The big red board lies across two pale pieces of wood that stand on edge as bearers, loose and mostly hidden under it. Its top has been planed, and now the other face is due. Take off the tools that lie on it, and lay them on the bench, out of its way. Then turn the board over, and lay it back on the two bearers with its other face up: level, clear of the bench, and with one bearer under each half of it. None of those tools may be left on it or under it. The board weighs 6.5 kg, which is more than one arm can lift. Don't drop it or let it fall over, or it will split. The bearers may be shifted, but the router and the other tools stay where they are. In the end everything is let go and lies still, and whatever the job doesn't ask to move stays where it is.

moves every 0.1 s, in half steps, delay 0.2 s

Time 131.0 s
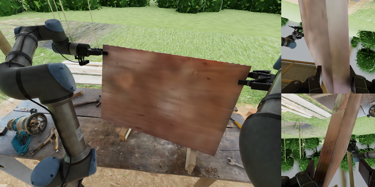C541 R606586373421528555442496419072 L450585439599508491507527596042

R503502505
R501502506
R503502504 L502500502
R503504505 L503500504
R503504505498500502500 L503502505498500500500
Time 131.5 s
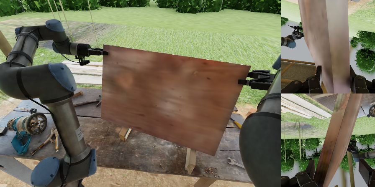C541 R606586374421528554442495419072 L450586440599508491506528596042

R503504505 L503500505
R503502505
R501502504
hold
hold
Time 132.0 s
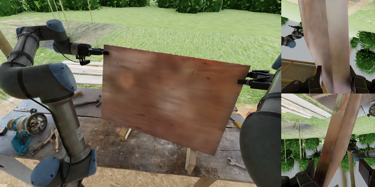C541 R607587374421528554442494419072 L451586441599508491506529596042

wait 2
R503504504 L503500504498500500500
R504504507 L504502507
R506506511498500500500 L504504511496500501500
R505504513 L504504511
R507506517496500501500 L507506515494500501500
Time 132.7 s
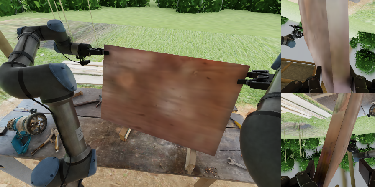C541 R607588376421528554442494419072 L451586442599508491506530595042

R508508519 L507506517
R511510522496500503500 L511510522494500501500
R511512524496500503500 L511510524494500501500
R509508523 L510508520494500501500
R509508523496498501500 L510508520494500501500
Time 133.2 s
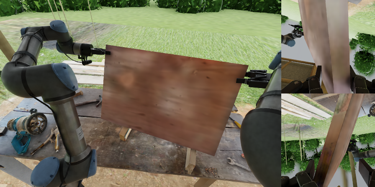C541 R609590380420528553442490419072 L453588447599508491505534594042

R509510523 L511510522494500501500
R509510523496500501500 L511510522494500501500
R508512521496500503500 L510510520494500501500
R509512523 L511510522492500502500
R508512521 L510510520494500501500
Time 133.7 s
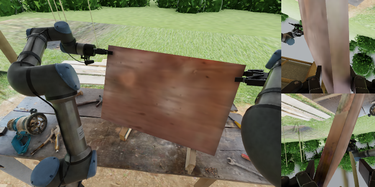C541 R611592385420529552443488419072 L455591451599509491505538592042

R509512523496500501500 L511510522494500501500
R511512522 L511512522494498501500
R509510523496500503500 L511510522494500501500
R508510521498500502500 L510510520494500501500
R509512523496500503500 L511512522494500501500
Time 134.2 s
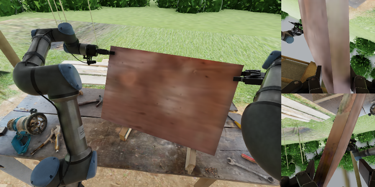C541 R613595390419529551443485419072 L457594457599509491504543590042

R508512521 L510512518494498501500
R508512521496500501500 L510512520494500501500
R509514523 L510514520492500502500
R508512521496500501500 L510512520494500501500
R508512521 L510514518494500501500
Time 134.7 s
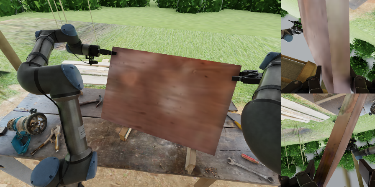C541 R615598394419529550443482420072 L459597462599510491503547588042

R511512522496500503500 L510514520494500501500
R508512521 L510514518494500501500
R508512521496500503500 L510514518494500501500
R508514521 L510514520494500501500
R507512517 L509512516
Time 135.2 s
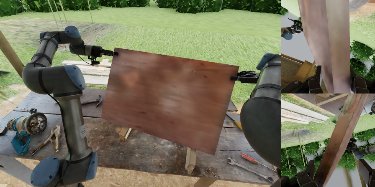C541 R617601399418529550444479420072 L461600466599510491502551586042

R507510515498500500500 L509510514494500501500
R507512517496500503500 L509512516494500501500
R509516523 L512516520492498502500
R508516521496500503500 L510516520
R508514519 L510514518494500501500
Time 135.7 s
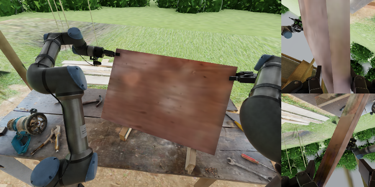C541 R618604403418529549444476420072 L463603470599511491501556583042

R508514519496500501500 L509514516494500501500
R508514519 L510514518494500501500
R508514521496500501500 L510514518494498501500
R508514519 L509514516495500503500
R508514519496500503500 L511514516495500503500
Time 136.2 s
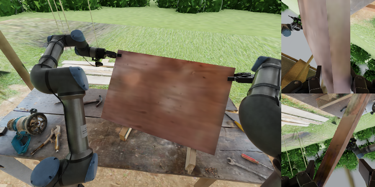C541 R620608407417530548445473421072 L464607475599511491500559580042

R508516519 L512514518494500501500
R508516519496500503500 L512514518
R508516519 L512514518494498501500
R508516519496500501500 L509516516494498501500
R508516519 L509516516494498501500
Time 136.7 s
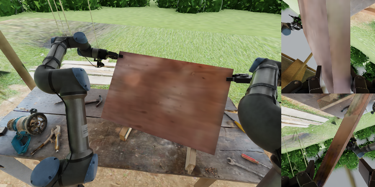C541 R622612411417530547445470422072 L466612479599512491499563578042

R508516519496498501500 L509514514494500501500
R508518519 L511514516
R507518517496500503500 L511514516494500501500
R506518517 L511514516494500501500
R506518517 L511514516494500501500
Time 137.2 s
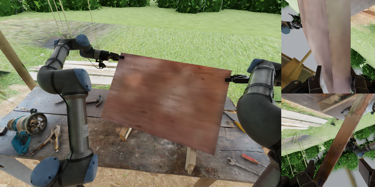C541 R624616415416530546446468422072 L468616483599513492498567574042

R506518517498500502500 L511516516495498503500
R506518517496500503500 L509514516
R506518517 L509514514494498501500
R506516517496500501500 L509512513
R507518517 L511514514494500501500
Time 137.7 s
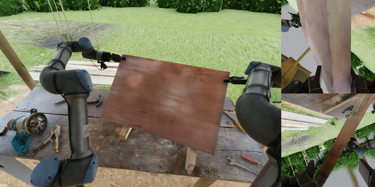C541 R625621419416530545446465423072 L469621487599514492496570571042

R507520517496500501500 L511514516495500503500
R507518517 L511514514495500503500
R505518515498500502500 L511514514496498501500
R504512511 L508506509
R504510509498500502500 L508506509498498500500
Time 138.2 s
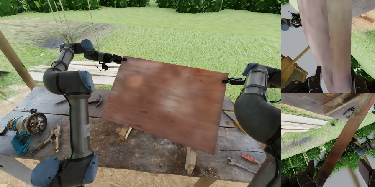C541 R626625422416530545446463424072 L471625490598515492494573568042

R504510509 L508506509498500500500
R504512511 L508508511496500501500
R504512509498500500500 L508506509
R502510510 L506504507498500500500
R502510508 L506504507
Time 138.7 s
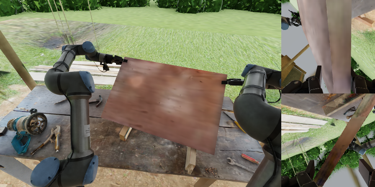C541 R627628424415530544447461425072 L472628492599515492494576565042

R502508508498500500500 L507504507498500500500
R501506506 L505500505
R501504506 L505500503
R501504506 L505498503500498500500
R501506506 L505500505
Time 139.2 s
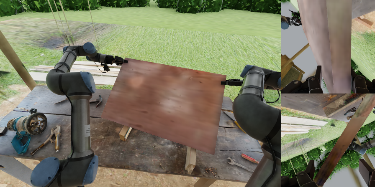C541 R628630425415530544447460425072 L472630493598515492493577564042

R501504506 L505498503
R501502504 L504496501500500502500
R501502504 L504496501
R501502504498500500500 L505496503
R501500504 L504494501500500500500
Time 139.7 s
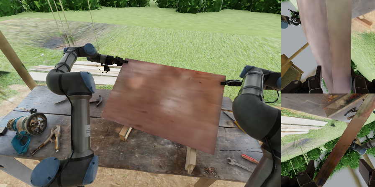C541 R628632426415530544447459425072 L473632494598516492492577563042

R501502506 L504494501
R501504504 L505496503
R501504504 L505496503500500500500
R501504504 L505498503
R501504506 L505498503
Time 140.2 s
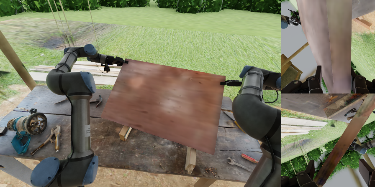C541 R628632426415531543447459426072 L473633495598516492492578562042

R501504506 L505498503
R501504504 L505498503498500500500
R501502504500500502500 L507496503
L504494501
L504494501
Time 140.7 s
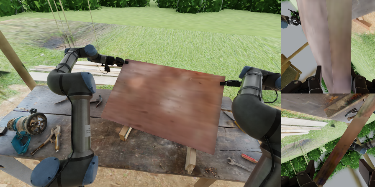C541 R629634427415531543447459426072 L473634495598517492492579561042

L504492501
L504492501
L504492501
L504492499
L504492499
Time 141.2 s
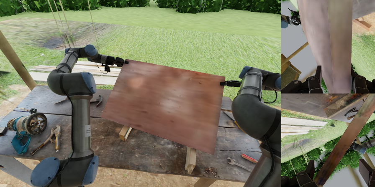C541 R629634427415530543448458426072 L473634496598517492492579561042

L504492499
L504490499
L504490499
L504490499
L504490499
L504490499
R500502502 L504494501
R503506505498500500500 L507500505
R504512507 L507504507498500500500
R504514507 L507506507
R503516505496500501500 L508506509496498501500
R504518507 L508510511
R504524509 L509514513496498501500
R504524511496500501500 L509514513496500501500
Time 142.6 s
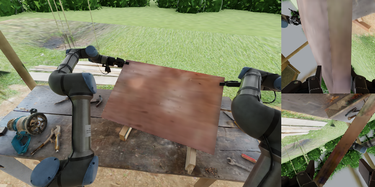C541 R630636429415530543448456427072 L474637497598517492491580559042

R504526511 L509518513494498501500
R504526511495500503500 L509518513494498501500
R504526511 L509518513494498501500
R504526511496500503500 L508516511495500503500
R504528511496500501500 L511518512
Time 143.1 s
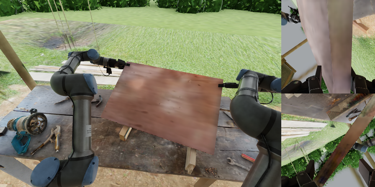C541 R631642432414530542448454428072 L475642500598518492489583555042

R504528511494500501500 L511518512496498501500
R504530511 L509520513494498501500
R504530509495500503500 L509520514492498502500
R504532509 L511524514494498501500
R506532509495500503500 L511524512494498501500
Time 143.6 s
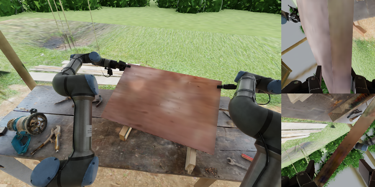C541 R632647434414530542449452429072 L476648503598519492487586550042

R504524507 L508514509
R504524507496500501500 L508516509496500501500
R504528507496500501500 L508518511496500503500
R504528507 L508518511
R503526505494500501500 L508516509496498501500
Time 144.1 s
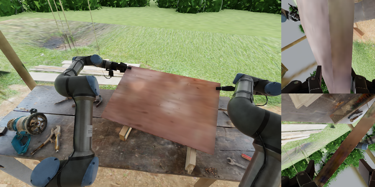C541 R633653437414530541449449431072 L477654505598520492486587546042

R504528507 L508518509496498501500
R503526505 L508518509494498501500
R503528505496498503500 L508518509494498501500
R501528506 L508520509494498501500
R503528505495500503500 L506518509
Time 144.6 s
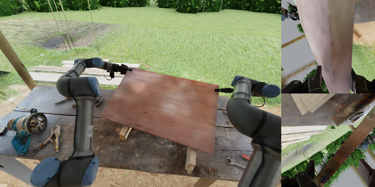C541 R633658438414530540450447432072 L478660507597522492483589542042

R501528506 L508518509496500501500
R501530506494500501500 L508520509496500501500
R501528504 L508518509496498501500
R501526504496500501500 L506518507496498503500
R501528506496500501500 L506520507494498501500
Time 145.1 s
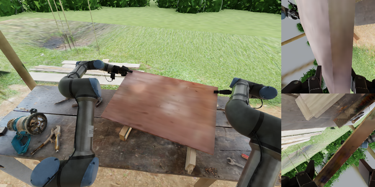C541 R634664440413530539451444433072 L479666508597523492482591538042

R501524506 L505514505
R503528505496500503500 L507518507496498501500
R503528504495500503500 L507518507496498503500
R503526504 L507520507496498501500
R502526502 L507518507494500501500
